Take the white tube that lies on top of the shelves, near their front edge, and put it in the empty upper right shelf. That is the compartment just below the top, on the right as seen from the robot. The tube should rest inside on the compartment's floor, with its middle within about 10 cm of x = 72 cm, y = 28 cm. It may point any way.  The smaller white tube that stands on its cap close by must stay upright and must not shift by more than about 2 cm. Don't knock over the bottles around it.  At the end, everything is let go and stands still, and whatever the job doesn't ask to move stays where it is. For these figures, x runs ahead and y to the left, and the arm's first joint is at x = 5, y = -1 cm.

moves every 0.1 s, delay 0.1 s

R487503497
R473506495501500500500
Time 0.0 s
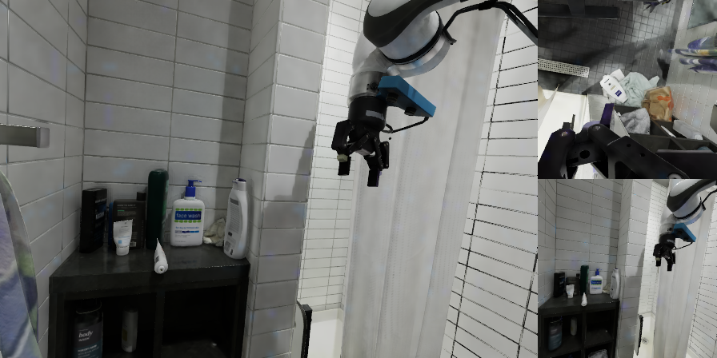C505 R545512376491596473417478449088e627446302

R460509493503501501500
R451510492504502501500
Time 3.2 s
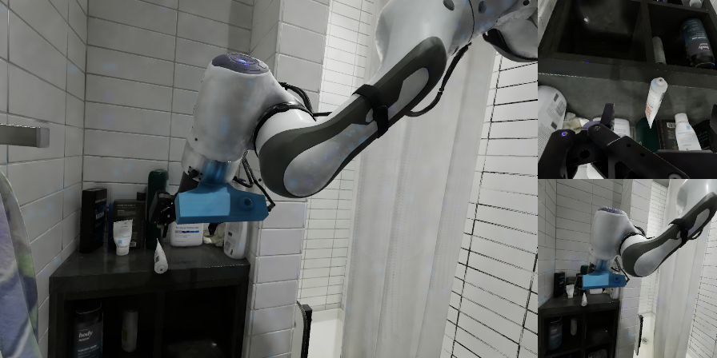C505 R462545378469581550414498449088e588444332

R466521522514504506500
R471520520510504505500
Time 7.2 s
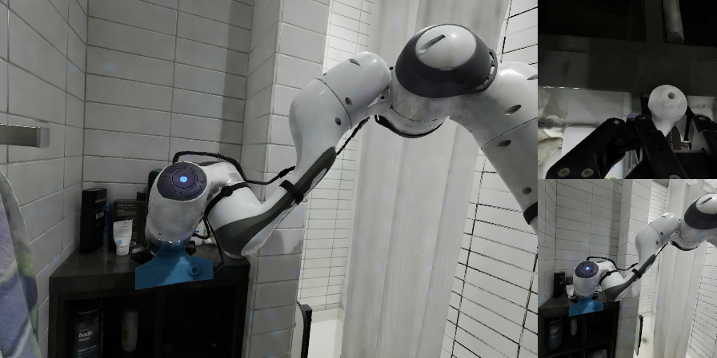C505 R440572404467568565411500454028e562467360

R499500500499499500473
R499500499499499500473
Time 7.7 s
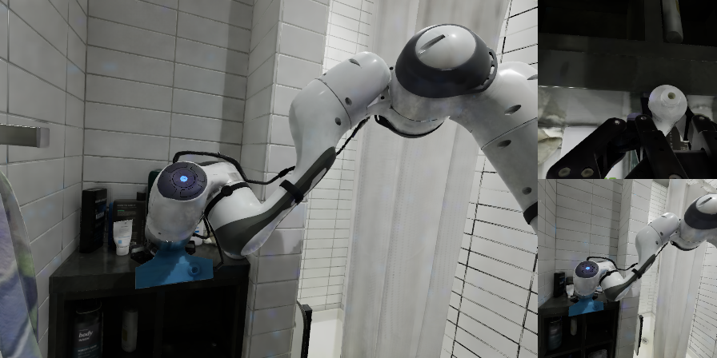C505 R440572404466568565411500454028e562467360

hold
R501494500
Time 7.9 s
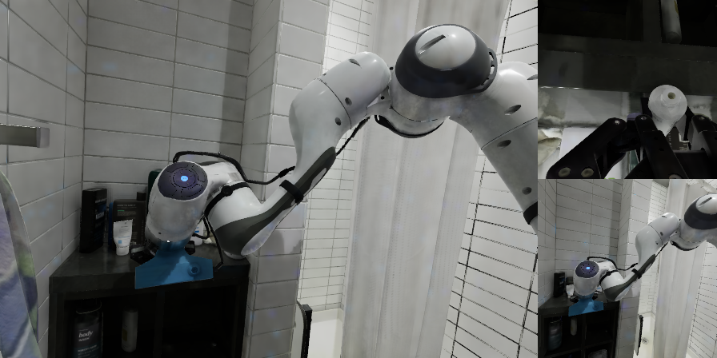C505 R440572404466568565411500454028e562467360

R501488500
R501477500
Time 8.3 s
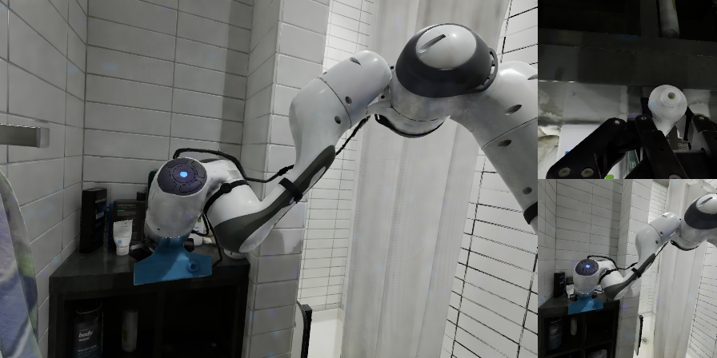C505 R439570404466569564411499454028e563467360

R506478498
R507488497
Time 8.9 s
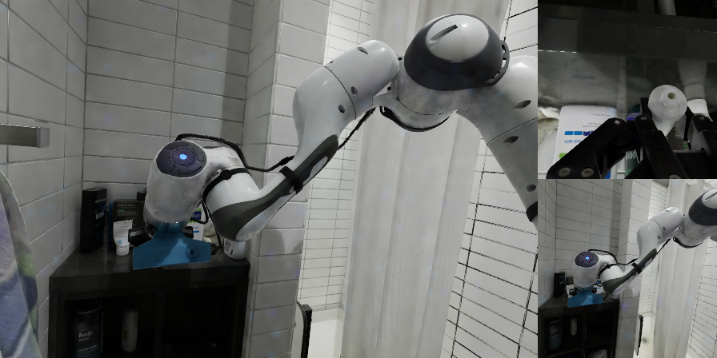C505 R438564404465568564411499454028e564465358

R507497499
R506497500
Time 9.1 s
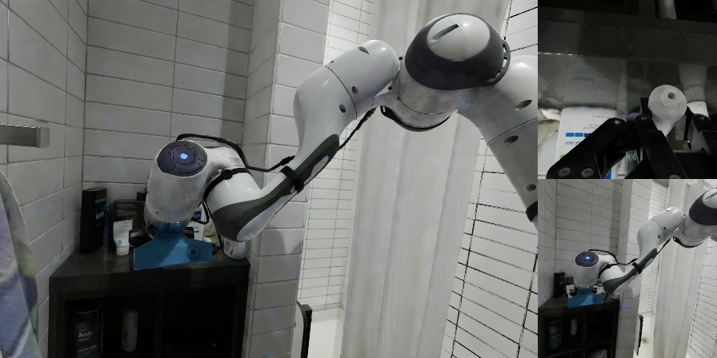C505 R439564404466569564412499453028e565464358

R504498500
R502499500
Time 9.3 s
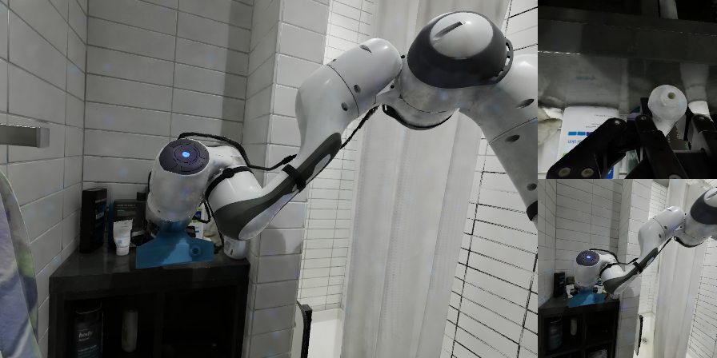C505 R439563404466569564412500453028e565464358

hold
hold
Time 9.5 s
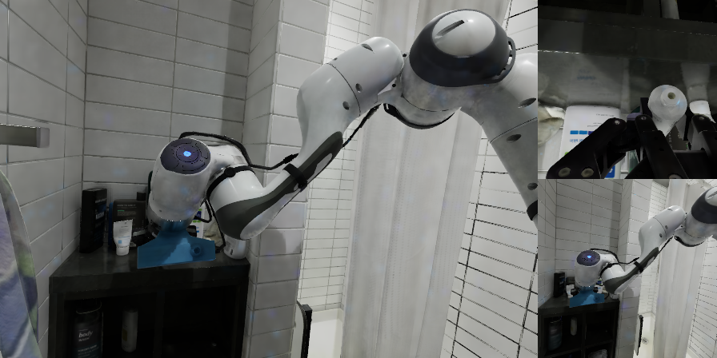C505 R440563404466569564412500453028e566463358

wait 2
R507501492
R514501483500502500490
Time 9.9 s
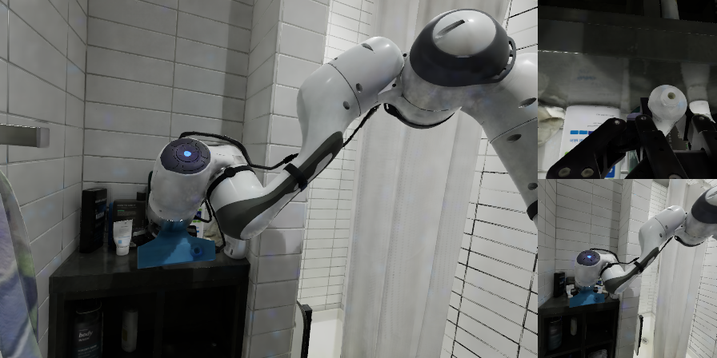C505 R440563404466569564412500453027e566463357

R523501473
R530499466501504501490
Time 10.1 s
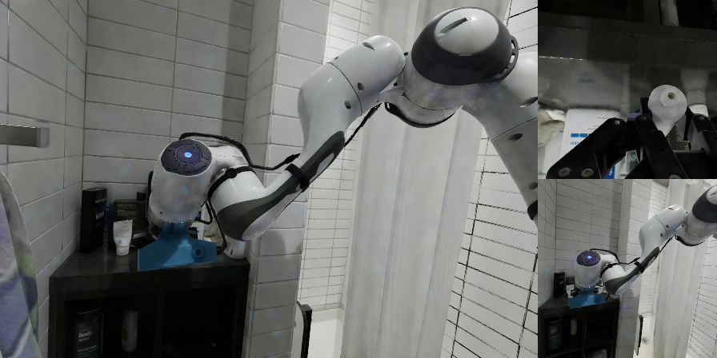C505 R441564401466569564412500453027e566462357

R535497464501505501490
R538496464502505501490
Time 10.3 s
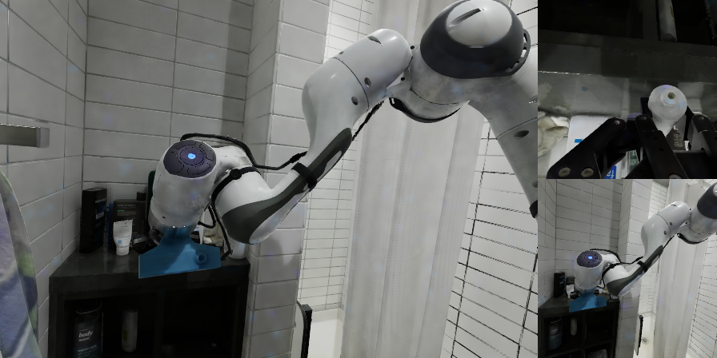C505 R445565396467570563412500453027e568460354

R539496464502505502490
R538496465503506502490
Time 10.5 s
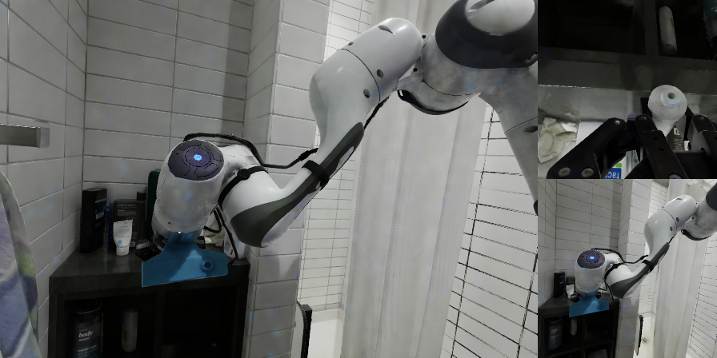C505 R450565390468570563411500454027e570457351

R539502467503506502490
R538507469503506502490
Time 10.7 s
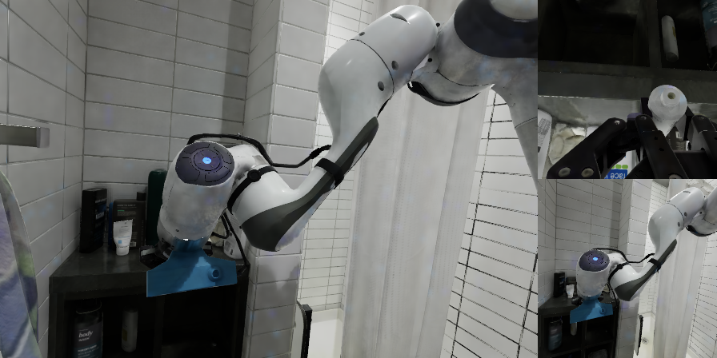C505 R455566385469570564410500456027e572454348

R536511472502506502490
R533519480502506502490
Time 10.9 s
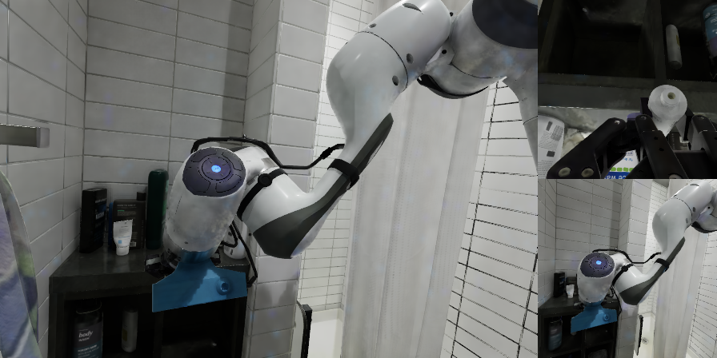C505 R460568380470570565410501457027e574452344

R529526486502506502490
R525530491502505502490
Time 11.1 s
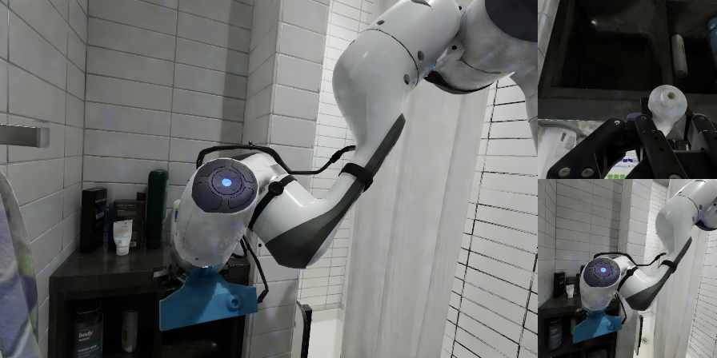C505 R466572376472570565409501460027e575451343

R518535498502504503490
R512540503502503503490
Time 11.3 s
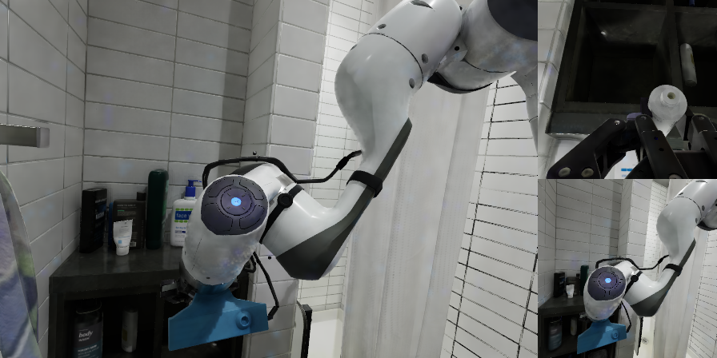C505 R471576375474570566408502462027e575451342

R507545506502503503490
R503549510501503503490
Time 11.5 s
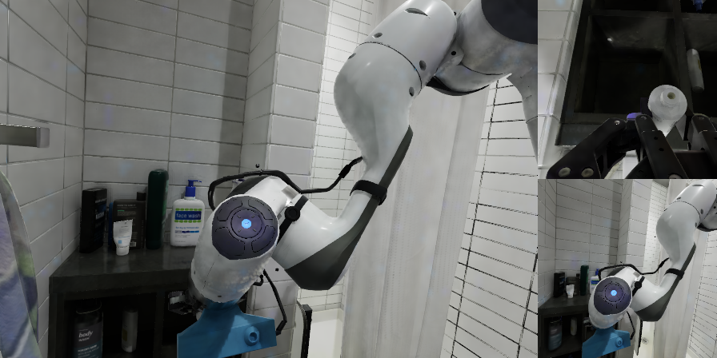C505 R475581375475570567407502463027e573453344

R499551512501503503490
R497550513501503503490
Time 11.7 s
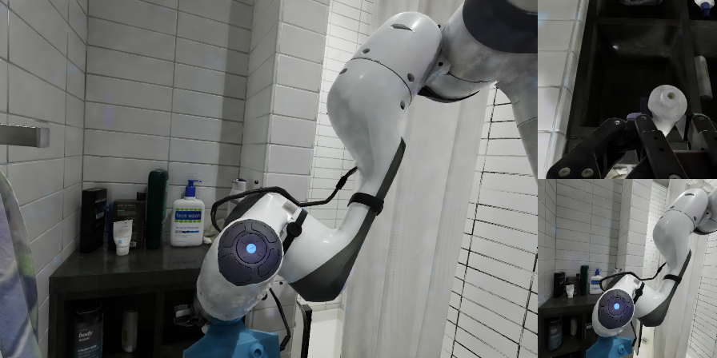C505 R477588376476570568407502464027e571455346

R492549518501502503490
R486548521501502503490
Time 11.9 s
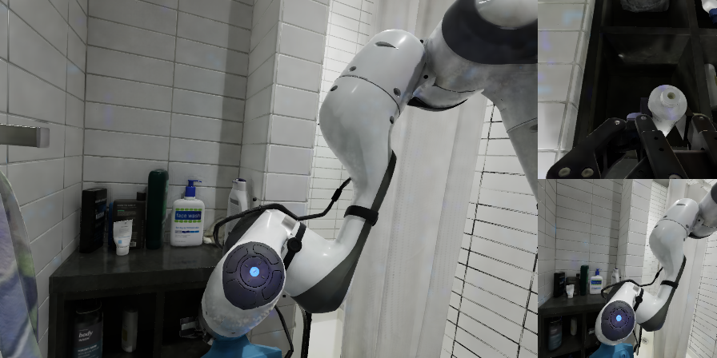C505 R479595379477570568406502466027e567458349

R483547525501501504490
R479545529501501504490
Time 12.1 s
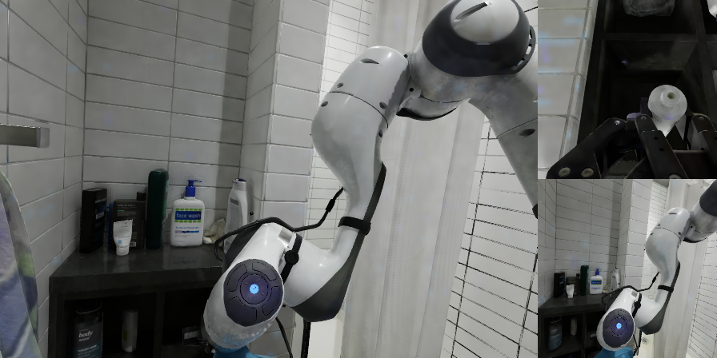C505 R480601382478570568406502466027e564462353

R477543532501501503490
R475541533501501503490
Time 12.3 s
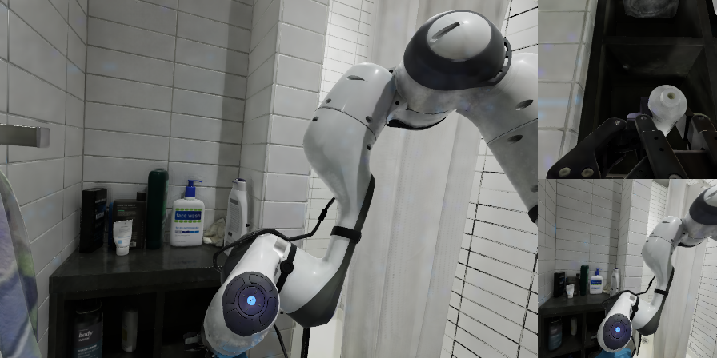C505 R479606386478569568406502467027e561466356

R473540535501500503490
R472540536500500503490
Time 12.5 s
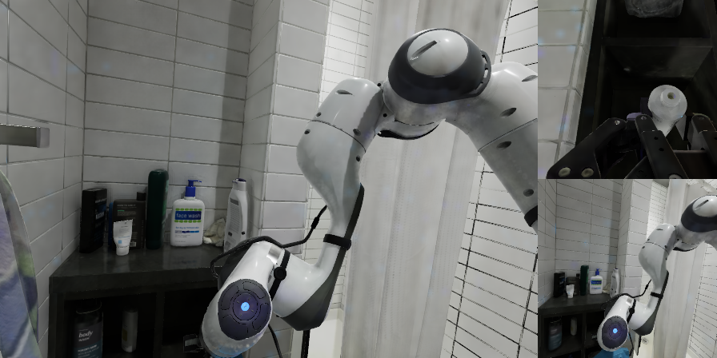C505 R478611391478569569405502468027e559470359

R472540536500499503490
R472541536499499503490
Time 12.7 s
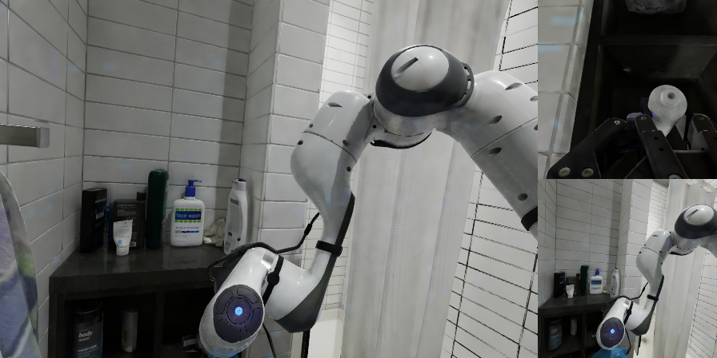C505 R476615397479569570405502468027e557474362

R472542536499498503490
R473543537499498502490
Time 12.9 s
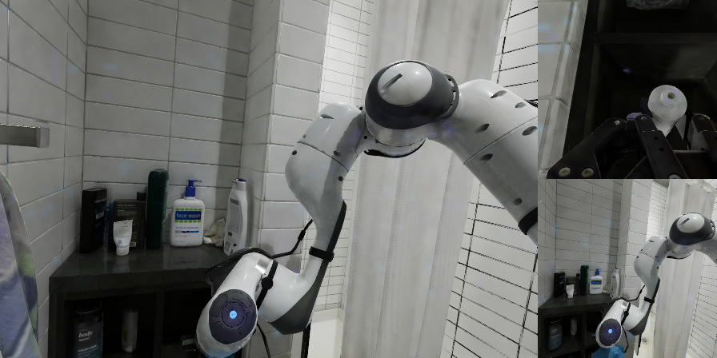C505 R473619402478568570405502469027e555479365

R474544537498498502490
R474543537498498501490
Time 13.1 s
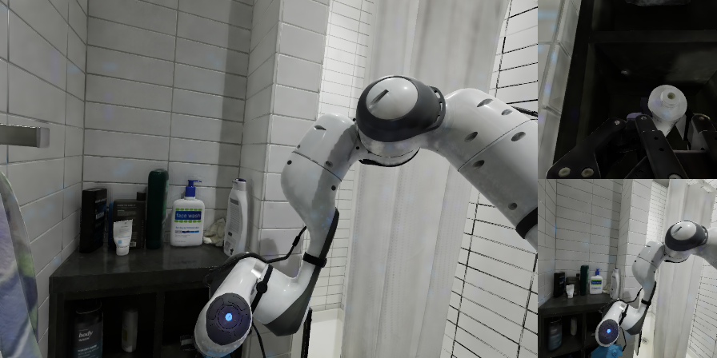C505 R471623407478568570405501469027e553484367

R475541534498497501490
R478535527499497501490
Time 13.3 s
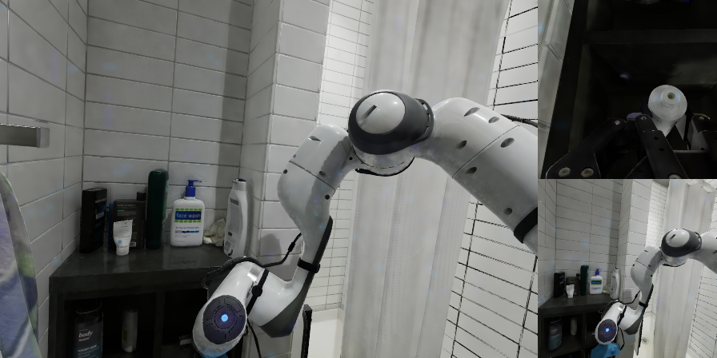C505 R469628413479568570405501470027e552489370

R480533521499497501490
R483531516499497501490
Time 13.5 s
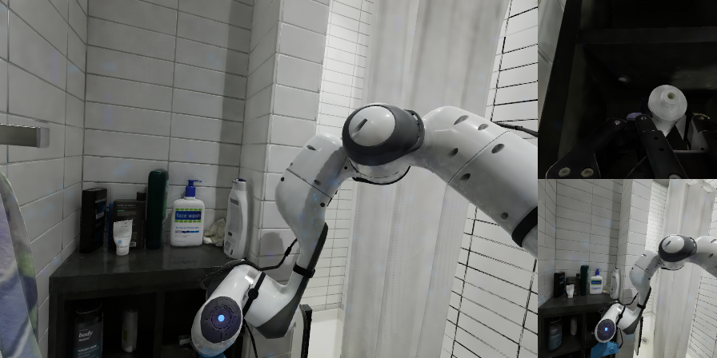C505 R468631417479568570405501470027e551493372

R484529513499496501490
R485527511500496501490
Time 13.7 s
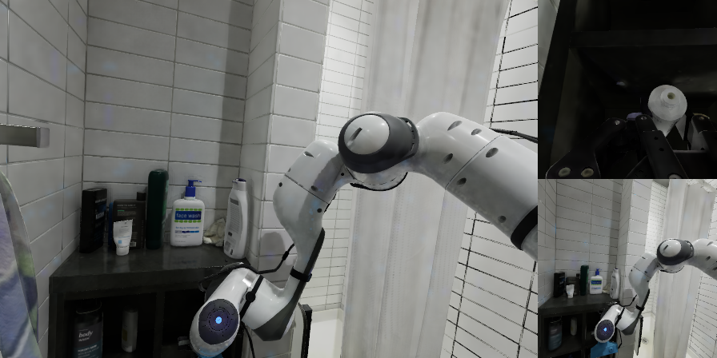C505 R466634419479568570404501471027e551496373

R487524510500496501490
R488522509500496501490
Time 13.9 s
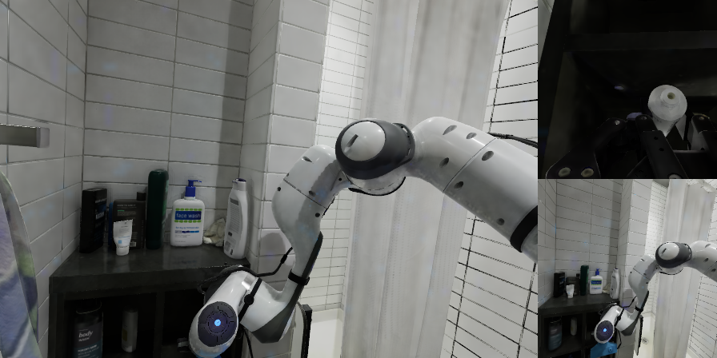C505 R466636420479568570405500470027e550499374

R488521508499496501490
R489518506499496500490
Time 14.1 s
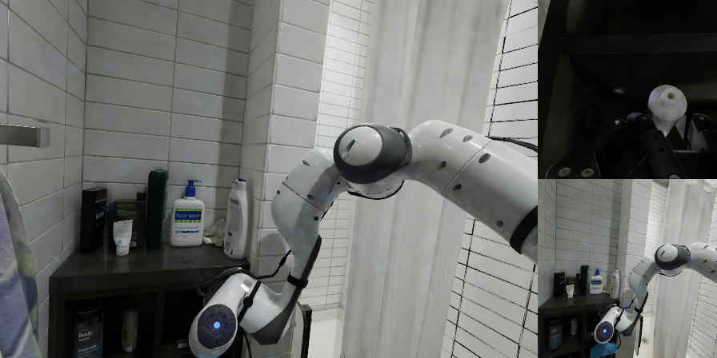C505 R465637422478568570405500470027e550500374

R491519504500497500490
R492520502500497500490
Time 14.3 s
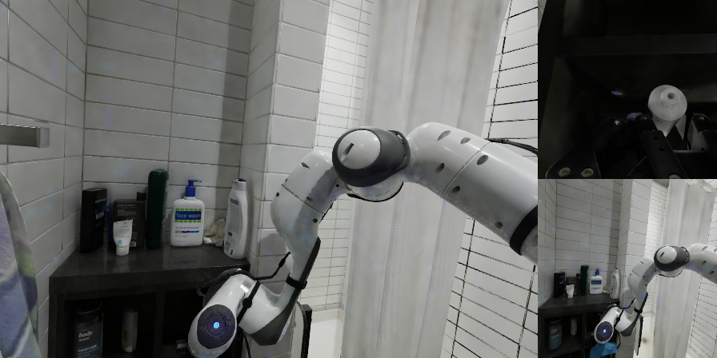C505 R464638422478568570405500470027e550502374

R493519501500497500490
R493516501500497500490
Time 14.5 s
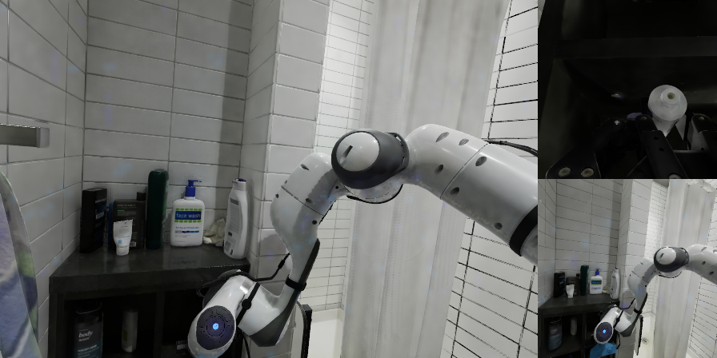C505 R464640423478569569405500470027e550503375

R492513501500497501490
R492511501500496501535
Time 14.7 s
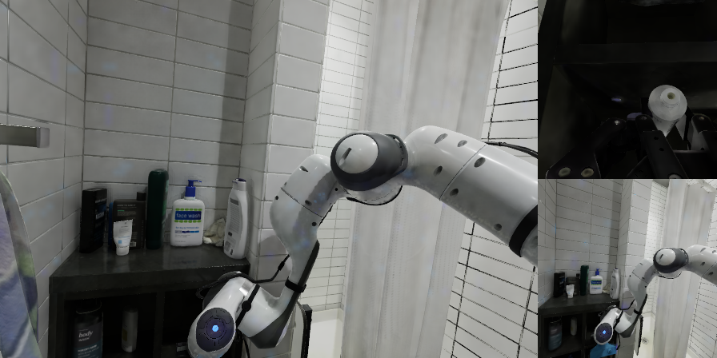C505 R464640423479569569405500470027e549503375

R492511501500496501535
R493511501500496501535
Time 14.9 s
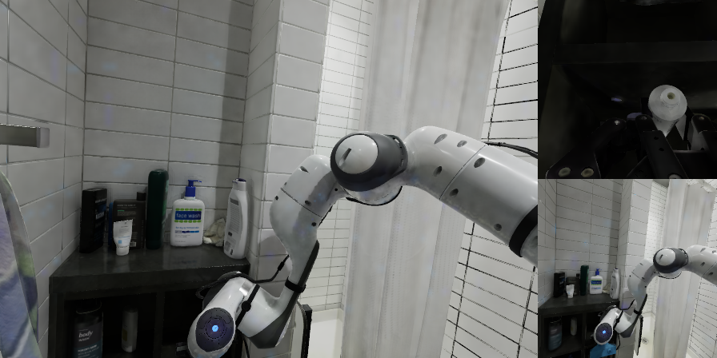C505 R464641423478569569405500470032e549504375

R495511501500498500526
R496509500500499500516
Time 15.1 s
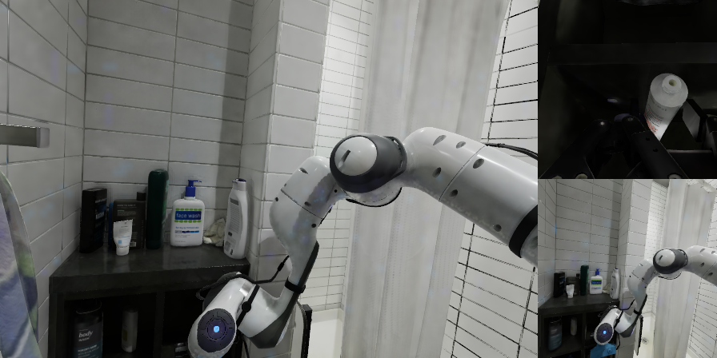C505 R463642423477569569405500468051e549505375

R496505499500499500506
R496501498
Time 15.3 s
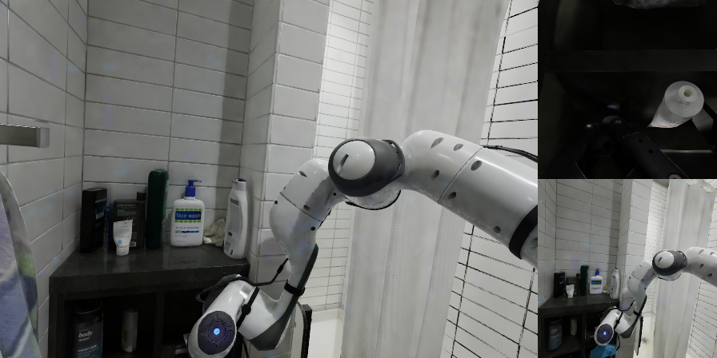C505 R463643423477569569405500468063e549506375

R498498499
R500497500
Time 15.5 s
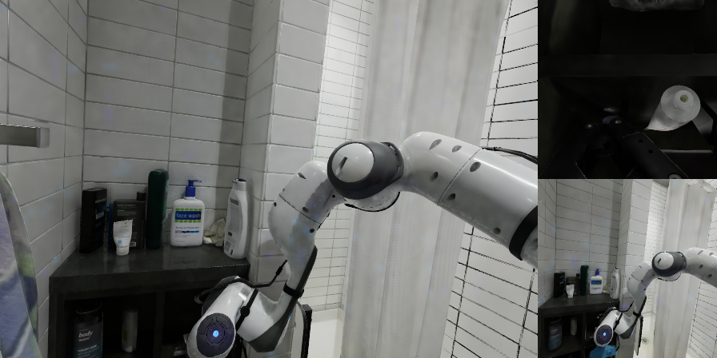C505 R462644423476569568406500467063e549507375

R501498500
R502498500
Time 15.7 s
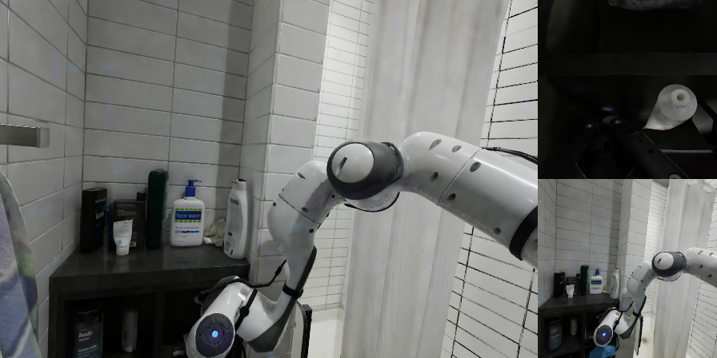C505 R462644423476569569406500467063e548507375

R502498500
R502498500
R502498500
R502498500
R502498500
R502498499
R502498499
R502498499
R502498499
R502499499
R502499499
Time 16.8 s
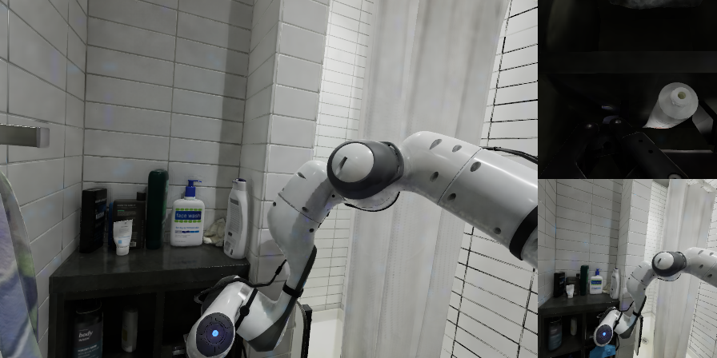C505 R462643423476569569406500467063e548507375

hold
hold
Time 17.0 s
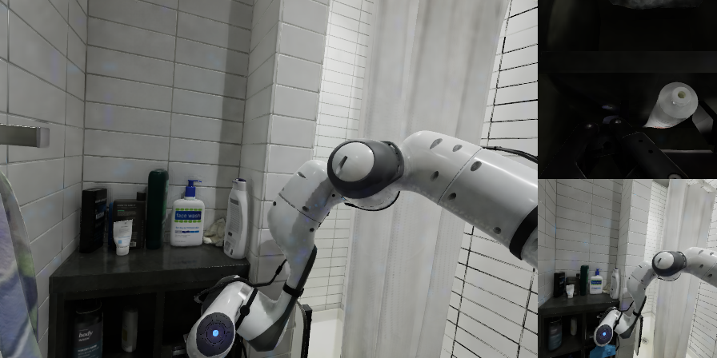C505 R462643423476569569406500467063e548506375

hold
hold
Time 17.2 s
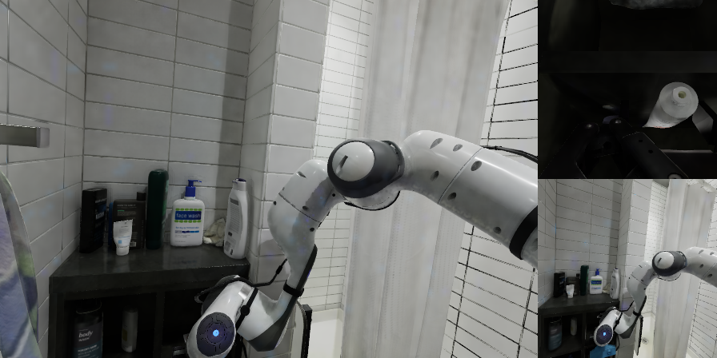C505 R462643423476569569406500467063e548506374

hold
R503493494
R505485487
